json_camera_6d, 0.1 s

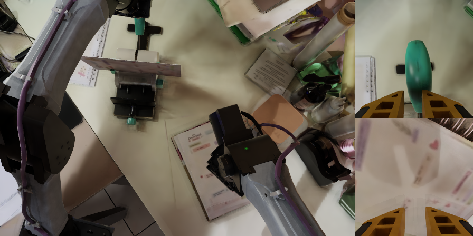R 112 122 700, 0 25 97, 72 67 -17, 17. L -96 -258 686, 8 -24 97, 98 17 -4, 13. Camera 758, 0 -23 -97
{"right": {"position": [0.112, 0.122, 0.700], "rotation": [0.692, -0.699, 0.180, 0.722, 0.671, -0.170], "gripper": 0.017}, "left": {"position": [-0.096, -0.258, 0.686], "rotation": [0.154, -0.957, -0.247, 0.984, 0.170, -0.044], "gripper": 0.013}}

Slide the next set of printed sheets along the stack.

{"right": {"position": [0.113, 0.123, 0.719], "rotation": [0.704, -0.686, 0.184, 0.710, 0.683, -0.169], "gripper": 0.016}, "left": {"position": [-0.095, -0.272, 0.712], "rotation": [0.165, -0.957, -0.237, 0.983, 0.179, -0.036], "gripper": 0.013}}
